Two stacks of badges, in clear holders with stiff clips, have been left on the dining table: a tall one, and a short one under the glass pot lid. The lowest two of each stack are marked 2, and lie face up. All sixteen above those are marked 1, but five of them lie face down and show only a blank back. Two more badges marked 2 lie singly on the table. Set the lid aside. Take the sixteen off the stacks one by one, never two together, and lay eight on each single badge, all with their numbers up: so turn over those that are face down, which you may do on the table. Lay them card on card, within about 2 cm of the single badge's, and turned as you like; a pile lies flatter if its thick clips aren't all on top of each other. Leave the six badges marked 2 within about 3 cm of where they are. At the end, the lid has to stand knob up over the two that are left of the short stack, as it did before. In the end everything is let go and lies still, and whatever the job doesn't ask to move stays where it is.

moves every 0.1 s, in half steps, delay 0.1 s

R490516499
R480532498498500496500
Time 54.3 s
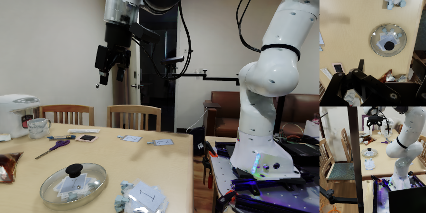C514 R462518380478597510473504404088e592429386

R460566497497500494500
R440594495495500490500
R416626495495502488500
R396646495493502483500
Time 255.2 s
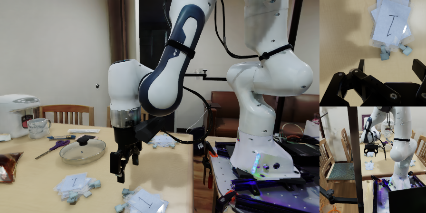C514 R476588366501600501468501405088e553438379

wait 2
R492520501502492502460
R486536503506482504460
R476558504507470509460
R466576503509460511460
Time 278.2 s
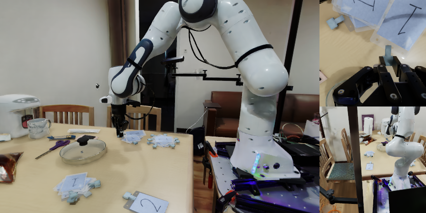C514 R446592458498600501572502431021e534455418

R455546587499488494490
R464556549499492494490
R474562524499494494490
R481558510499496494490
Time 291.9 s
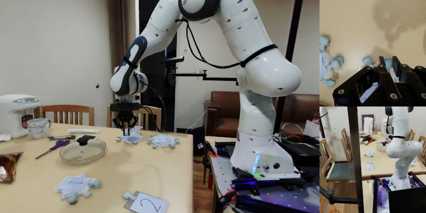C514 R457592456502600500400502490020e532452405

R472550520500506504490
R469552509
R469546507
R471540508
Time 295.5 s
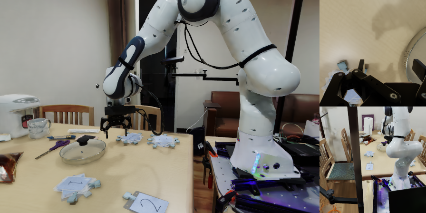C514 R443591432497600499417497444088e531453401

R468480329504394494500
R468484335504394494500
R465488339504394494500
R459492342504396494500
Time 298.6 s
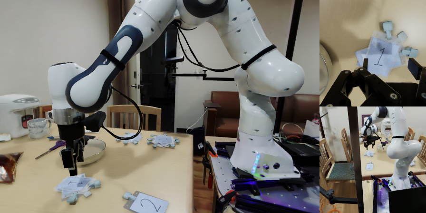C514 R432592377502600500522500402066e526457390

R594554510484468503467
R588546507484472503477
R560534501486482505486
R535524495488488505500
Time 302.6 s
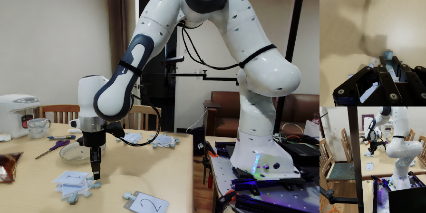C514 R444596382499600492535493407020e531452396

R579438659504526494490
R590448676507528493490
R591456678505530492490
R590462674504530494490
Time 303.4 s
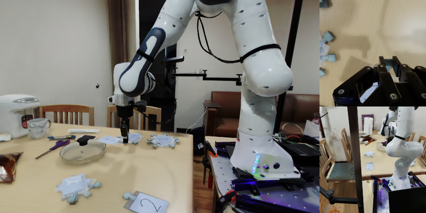C514 R464588434500600498505498400020e544443408

R571508660504532498490
R563514656504532500490
R549520631502526500490
R537524609502522500490
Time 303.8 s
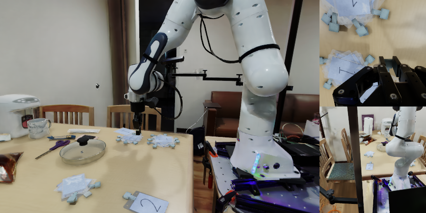C514 R475589458500600499488499401020e546444414

R516532574502514500490
R502538548502508500490
R492544525
R489548513
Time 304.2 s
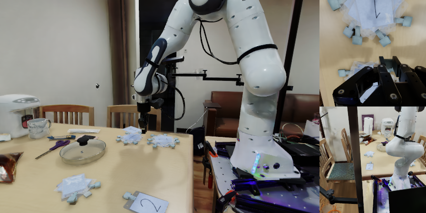C514 R479594467500600500482500402020e544446418

R489542511
R489536509
R487526509
R487518507
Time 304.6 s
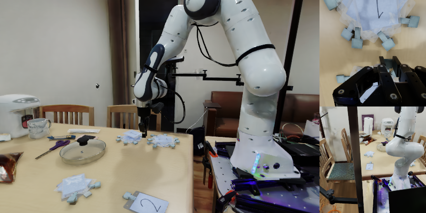C514 R479600467501600500482500402020e541449420

R487512507
R488506505
R490502505
R490502505
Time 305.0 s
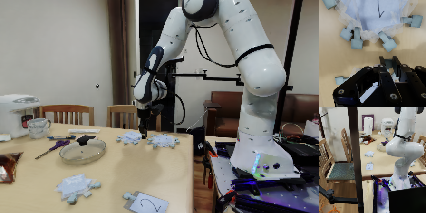C514 R479601468501600500482500402020e540450421

R490502505
R490502505
R492502505
R494502503
hold
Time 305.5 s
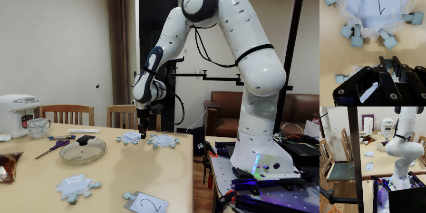C514 R477601468500600500482500402020e540451421

hold
hold
hold
hold
R502498498500500500540
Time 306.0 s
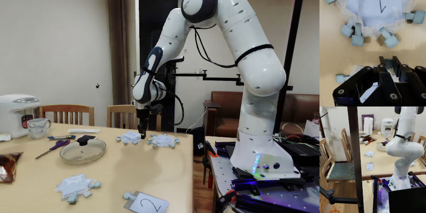C514 R477601468500600500482500402020e540451421

R502496498500500500540
R502478498500500500540
R500460496500500500540
R485450465500512500540
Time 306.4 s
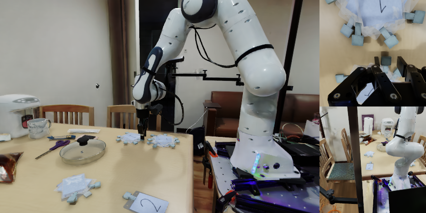C514 R477601469499600501482500402047e540450420

R470444429498522498540
R450452379498538498532
R437464342498548496523
R432474324498556496514
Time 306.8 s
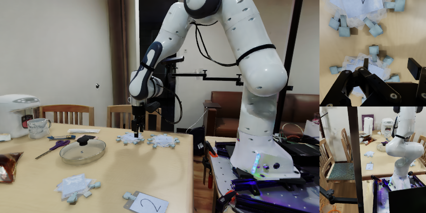C514 R468595457498600500469500405083e540448415

R435480320498560496505
R438480328499562494500
R437480338501564494500
R433478344501566494500
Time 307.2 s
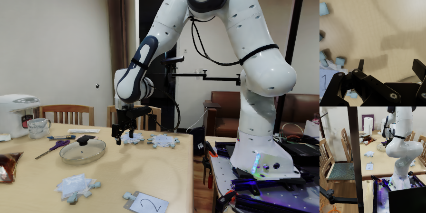C514 R455594429498600499444498417088e537448403

R427480345501568494500
R423486347501568494500
R421494347501568494500
R418498351502568494500
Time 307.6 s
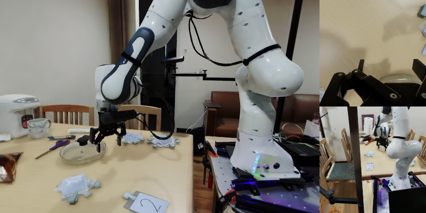C514 R443590404497600498421497439088e534449393

R418500353503568492500
R425502369503562492500
R431502386503556492500
R448504421504544494500
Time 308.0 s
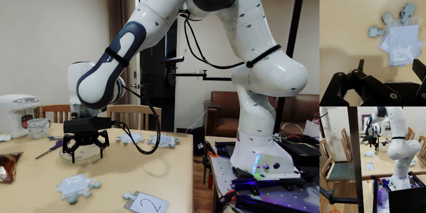C514 R432589381498600498407497464088e530454383

R462504449504534494500
R478504476504522494500
R491504493504514494500
R500502504504510494500
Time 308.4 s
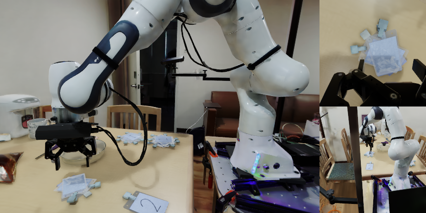C514 R427589374497600498403497475088e527458379

R504502504504508494500
R506500502504506494500
R508500501504506494500
R506500499504504494500
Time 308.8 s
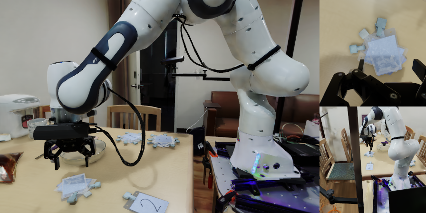C514 R427589375499600499403498477088e527458378

hold
hold
R500502504
R499502506
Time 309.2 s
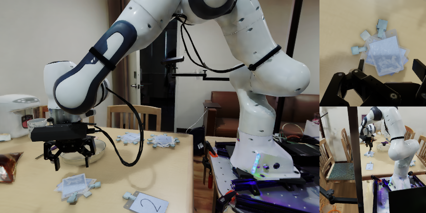C514 R427589374500600500402500479088e527459377

R500500504
hold
hold
hold
R507510483498506500460
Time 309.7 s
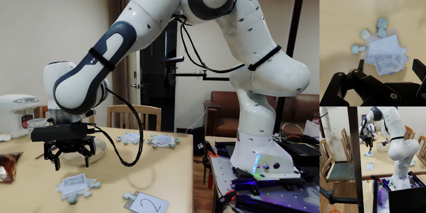C514 R427590374500600500402501479088e526459377

R513520465496510500460
R522538434492520497460
R530552406488528497460
R528556406488528499467
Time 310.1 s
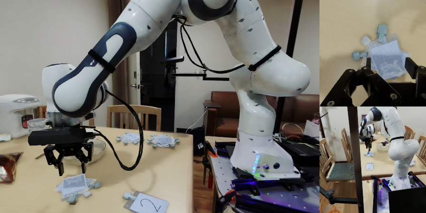C514 R430594366503600498401503488052e526461375

R523552418490526501477
R510546449492518503486
R502538472494512505495
R497528490496508506500
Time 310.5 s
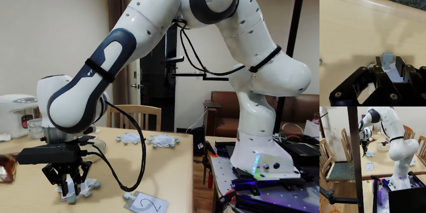C514 R433600358505600495400505495033e525463372

R492520495496506506500
R492512495496504506500
R491508493496504506500
R489508493495504508500
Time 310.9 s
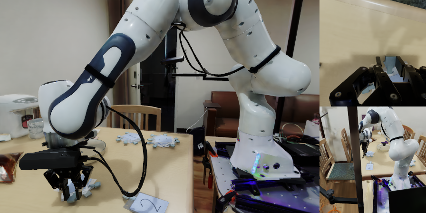C514 R434602358505600495400505496033e524464371

R489508493495504508500
R491508493496504506500
R491506493498504506500
R491504493498502506500
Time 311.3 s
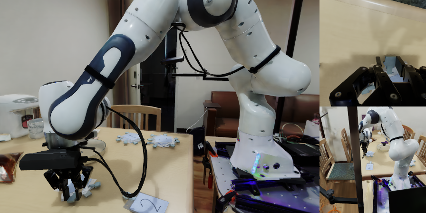C514 R434603358505600495400505496033e524465371

R491504493496502506500
R491504493496502506500
R493504493498502506500
R496504498
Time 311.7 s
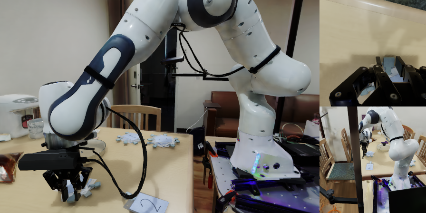C514 R433603357503600494400503497033e524465371

hold
hold
R504498502
R506498502
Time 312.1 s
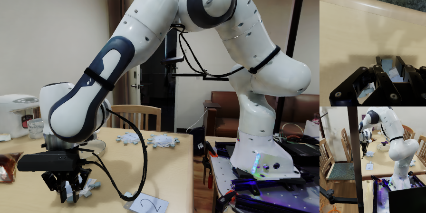C514 R432604357502600494400502498033e523465371

R506498501
R506496501
R504496498
R502494500
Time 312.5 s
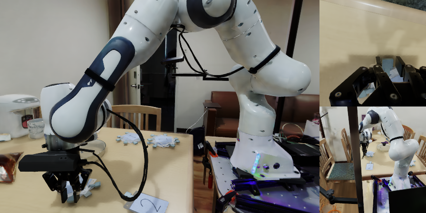C514 R432604357502600494400502498033e523465371

R502494500
R502494500
R502494500
R502496500
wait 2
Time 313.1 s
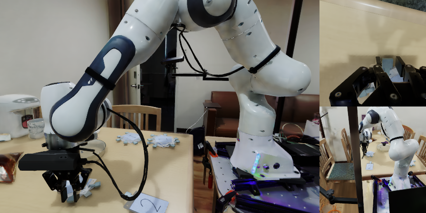C514 R432603357502600494400501498033e524465371

hold
hold
R500500500500500500467
R500500500500500500467
R500500500500500500470
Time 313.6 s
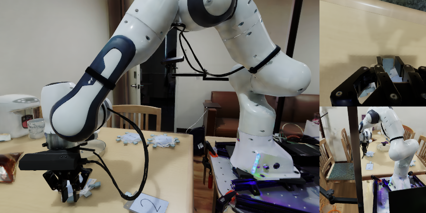C514 R432603357502600494400501498021e524465372

R500500500500500500479
R500500500500500500480
R500500500500500500480
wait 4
R500494496
R501486492
R502486480
R503488468
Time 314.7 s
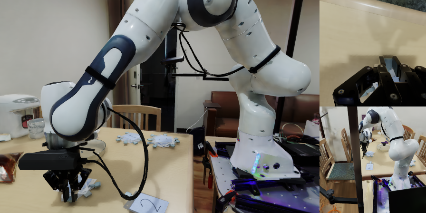C514 R432602357501600493400501497020e524464371

R505498470
R504508478
R503510488
R500510496
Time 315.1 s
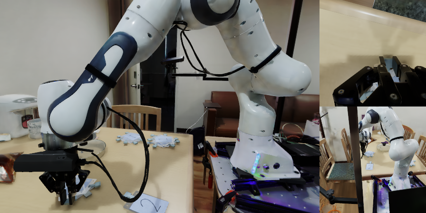C514 R433602353501600493400501495020e525464370

R500510498
R498508498
R498508498
R498508498
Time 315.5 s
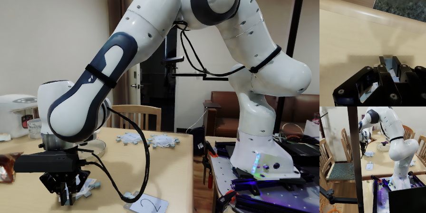C514 R433602353501600493400501497020e525464370

R498508498
R496506498
R494504498
R492500499
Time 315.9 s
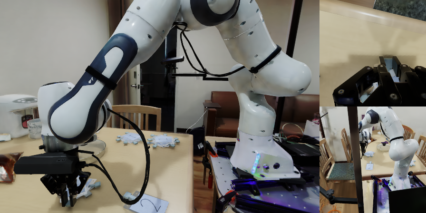C514 R433603353502600493400502498020e524465370

R494500499
R496500502
hold
hold
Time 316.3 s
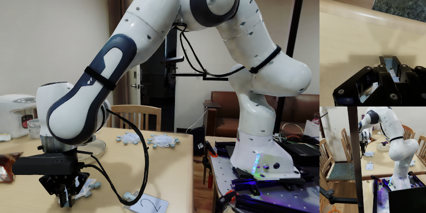C514 R432603352501600493400501498020e524465370

hold
R502500500506500501514
R502500496512498501513
R502504494514498501513
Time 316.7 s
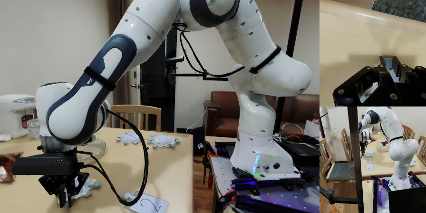C514 R432603352501600494400501498021e524465369

R502508494514498503512
R500514498510498501500
R500516504506500501500
R495512508
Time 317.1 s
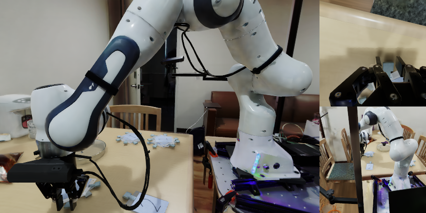C514 R433605350501600498400501498033e525466366

R495508510
R495502508
R496500506
R498500506
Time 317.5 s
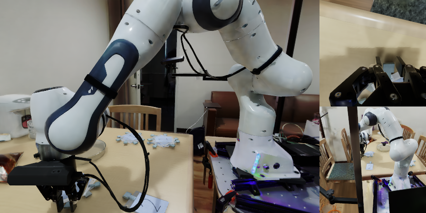C514 R433605351501600499400501498033e524467366

R498500506
R498500506
R498500504
hold
hold
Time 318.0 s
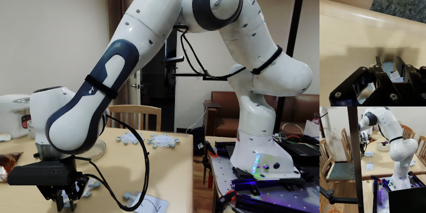C514 R433605351501600500400501498033e524467366

hold
R500500502500500502467
R500500500500500502467
R500500500500500502470
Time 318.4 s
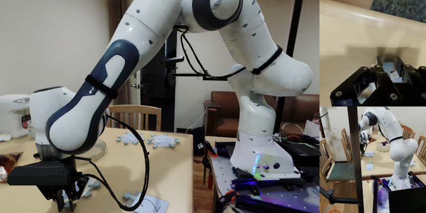C514 R433605351501600500400501498021e524467366

R500500500500500502479
R500500500500500502479
R502500500500500500479
R504500500
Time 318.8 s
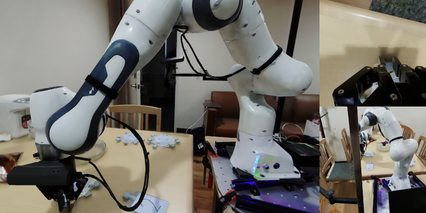C514 R432605351500600500400500498021e524467366

R504500500
R504500500
hold
R504478500
R504458502
R528438522500498500490
R552424545
R596428578500494498490
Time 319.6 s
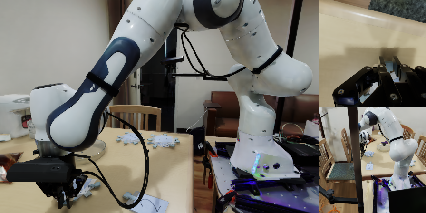C514 R433601353499600500400499498021e527463367

R628434603498492498490
R649442619498490498490
R660448626498490500490
R664448626496492500490
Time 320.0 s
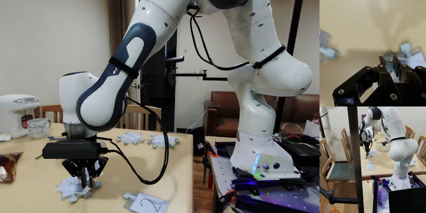C514 R448595370500600502400500496021e535452374

R662446624496494500490
R661444620494496501490
R657442620492496501490
R632434595470496497490
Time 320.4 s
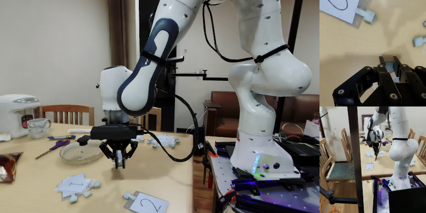C514 R470591389502600502400502496021e547441383

R591440560468496497490
R571430544446498495490
R545424514427498490490
R524418498409498486490
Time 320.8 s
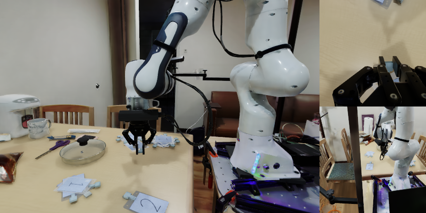C514 R484585400506598483400506496021e557435393

R501414490401498488490
R481416488397498489490
R471430490397498489490
R467446491399498489490
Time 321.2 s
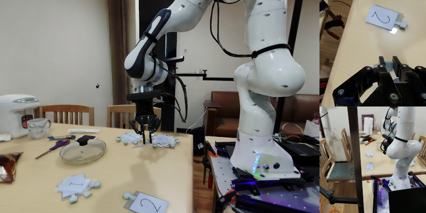C514 R489573398514578438401513493021e554437400

R464462495399498487490
R462472497397498487490
R462478499399498487490
R460480501399500489490
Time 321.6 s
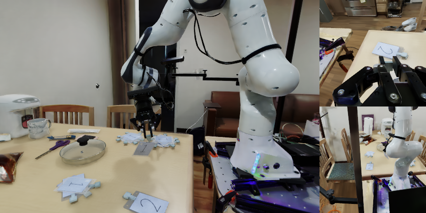C514 R490566397519538410402518487021e538450410

R459490509414500493490
R458496519428500498490
R457506535454500502490e454616574
R456512544471500506490e471592560
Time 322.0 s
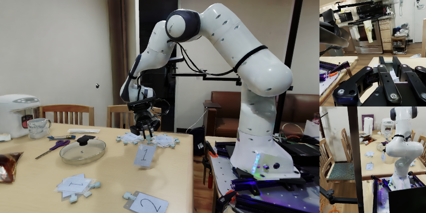C514 R489568398520503402404520481021e525467422

R457506559483500509490
R458500569487498509490
R462504575493496509490
R465508577493494507490
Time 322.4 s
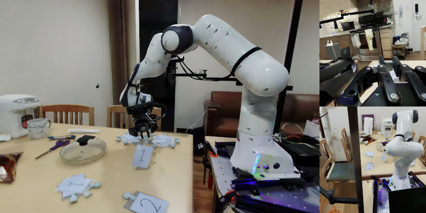C514 R485569406520498402404517480021e522477429

R469512578496494506490
R472516576496494506490
R472520572498492506490
R474524570499492506490
